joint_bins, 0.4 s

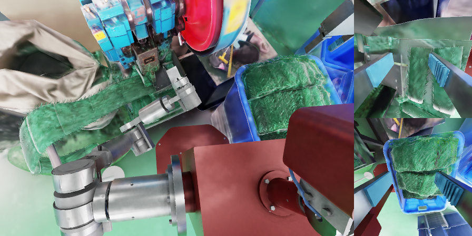R joints 0 58 49 -75 73 138 35, 381 -366 350, -1 -2 -100, 0 -100 2, 74. L joints -112 -103 154 -97 5 106 5, 414 103 46, 38 -4 -92, -87 -36 -34, 61. Camera 68 177 804, 24 -7 -97, -10 -99 5

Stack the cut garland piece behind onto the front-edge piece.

128 128 128 128 128 128 128 255 129 128 128 130 129 126 128 208
